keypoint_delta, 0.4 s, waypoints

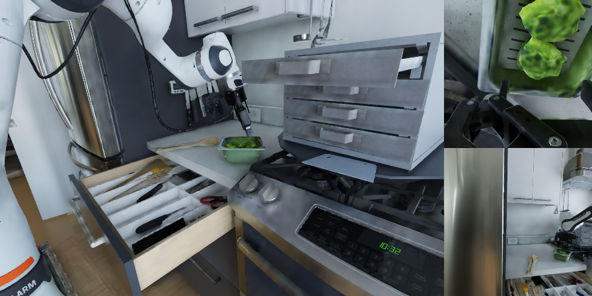R 80 234 819, 29 96 2, -8 0 100, 80. Camera 339, -2 33 94, 100 7 0

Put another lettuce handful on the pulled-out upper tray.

R500544503499500494500500503
